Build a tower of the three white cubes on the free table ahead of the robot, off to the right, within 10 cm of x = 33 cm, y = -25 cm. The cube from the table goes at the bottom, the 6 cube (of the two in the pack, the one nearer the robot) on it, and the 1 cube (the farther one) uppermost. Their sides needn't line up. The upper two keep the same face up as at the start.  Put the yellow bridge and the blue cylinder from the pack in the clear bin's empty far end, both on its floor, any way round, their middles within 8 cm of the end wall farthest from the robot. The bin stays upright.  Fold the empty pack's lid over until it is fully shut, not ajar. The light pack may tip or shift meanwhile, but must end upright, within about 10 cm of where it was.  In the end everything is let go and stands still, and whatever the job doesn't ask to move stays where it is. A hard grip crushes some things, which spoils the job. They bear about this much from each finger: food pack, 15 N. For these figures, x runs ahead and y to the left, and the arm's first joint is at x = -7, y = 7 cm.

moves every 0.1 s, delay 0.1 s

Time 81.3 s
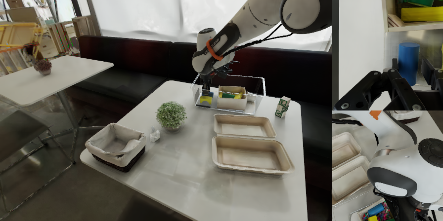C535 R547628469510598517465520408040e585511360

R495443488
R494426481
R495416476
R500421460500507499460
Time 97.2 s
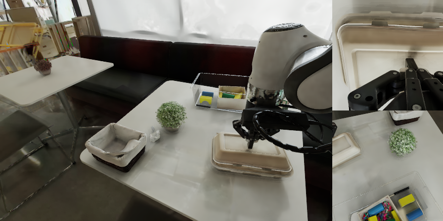C535 R559612353499600500402499521000e619459307

R498504495
R498504495
R499504496
R499503497
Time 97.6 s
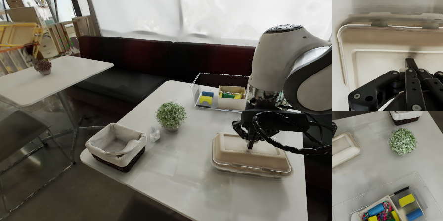C535 R558612352499600500402499521000e618459307

R500502498
hold
hold
R500501500
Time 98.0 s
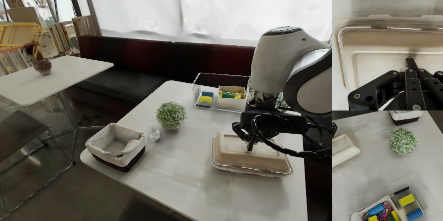C535 R558613352500600500403500523000e617460308

R500503500
R500503500
R500503500
R500503500
R500503500
R501503500
R501503500
R501503500
R501503500
R501503500
R501503500
R501503500
R501503500
R501503500
R501496500
R501488500
R502473498499499499540
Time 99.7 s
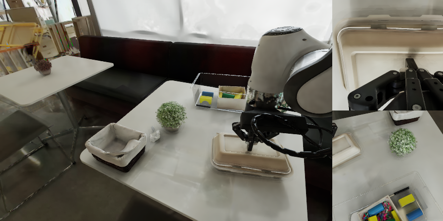C535 R558613352499600500403499523000e618460307

R504458497499499499540
R510439494500499499540
R515425493501499500540
R520422493501500500540
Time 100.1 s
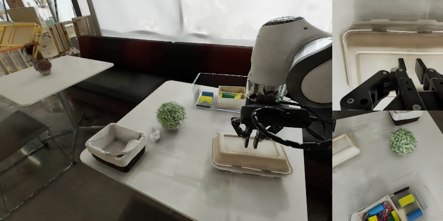C535 R558606350500600499403501522027e626459304

R523425493502500501538
R523439495502500500528
R522452496502500500518
R519469498502500499509
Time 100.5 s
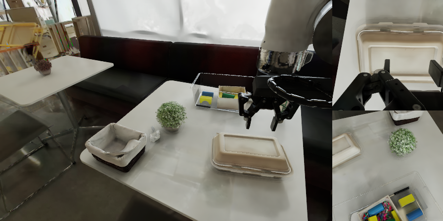C535 R560588347499600498402499522065e646461294

R517482501502500498500
R515490502502500498500
R514494504502500497500
R513494504502500497500
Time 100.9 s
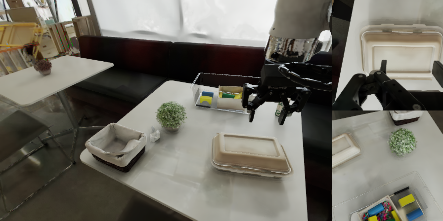C535 R561583346497600498402498522070e652463290

R513494505502500497500
R510494504502501498500
R507494503
R503496501
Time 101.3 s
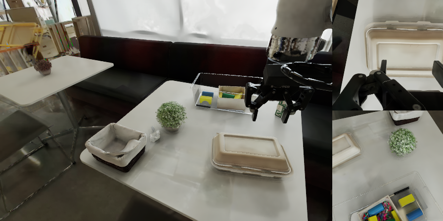C535 R563582347500600499402500522070e653463289

R501499500
hold
R500502499
hold
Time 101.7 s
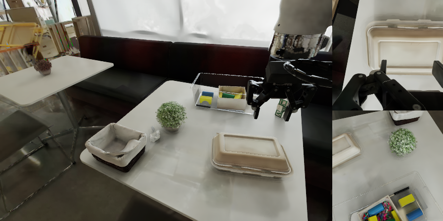C535 R564581347500600500403500523070e655464288

hold
hold
hold
hold
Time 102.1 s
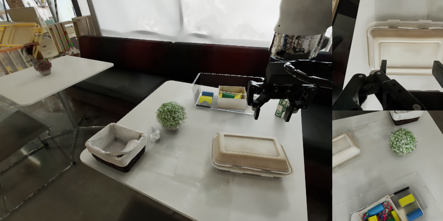C535 R564581347500600500403500523070e655464288

hold
hold
hold
hold
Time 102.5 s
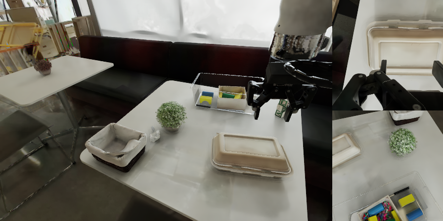C535 R564581347500600500403500523070e655464288

hold
hold
hold
hold
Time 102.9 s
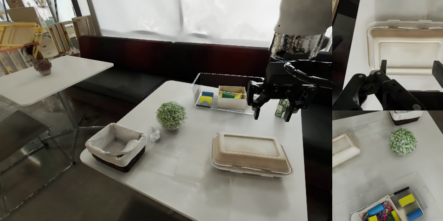C535 R564581347500600500403500523070e655464288

done
